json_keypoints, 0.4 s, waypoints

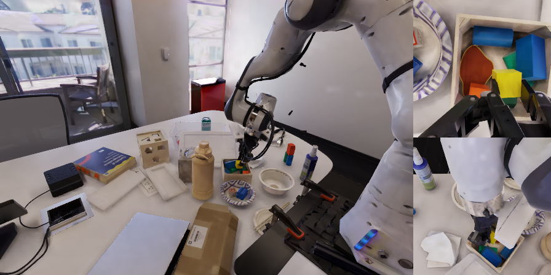R 521 -132 85, 17 15 -97, 81 -58 5, 29. Camera 38 530 647, 65 -59 -48, -66 -75 2
{"arm": {"points": [500.5, -150.0, 201.6, 501.3, -117.3, 83.5, 541.5, -145.8, 86.2]}}

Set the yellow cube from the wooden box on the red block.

{"arm": {"points": [444.3, -283.3, 283.6, 455.7, -267.3, 164.8, 472.2, -278.4, 166.5]}}
